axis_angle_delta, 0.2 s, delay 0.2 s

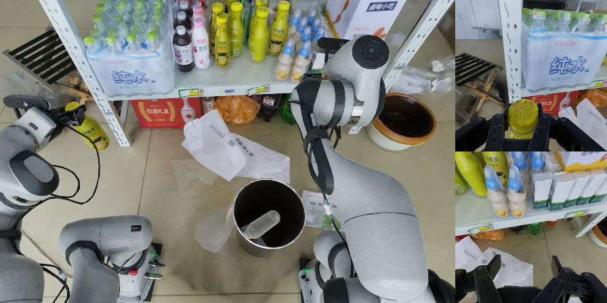R 474 -231 520, 57 -3 -82, -4 -100 0, 80. L 341 520 481, 89 -8 -44, -6 -100 6, 42. Camera -173 11 1138, 52 3 -85, 9 -100 2

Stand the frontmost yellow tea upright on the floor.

right position: 0.0 0.0 0.0; rotation: -0.78 -0.60 -0.16 0.1; gripper: 8.0
left position: -2.6 14.4 -3.9; rotation: 0.86 0.06 -0.50 4.0; gripper: 0.3
